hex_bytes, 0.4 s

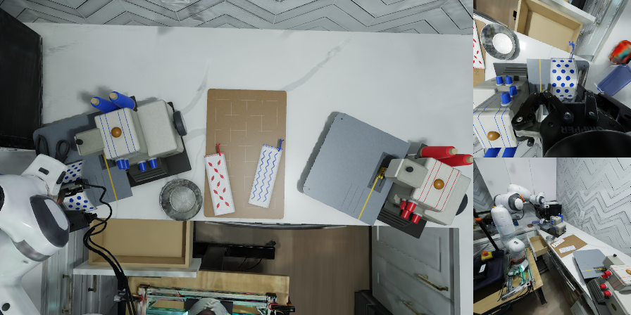R -439 943 -60, -4 100 -2, -95 -4 -30, 65. Camera 1147, 0 100 3, 100 0 0

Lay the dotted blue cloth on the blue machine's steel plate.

7B07DE8727FB8027FFB56
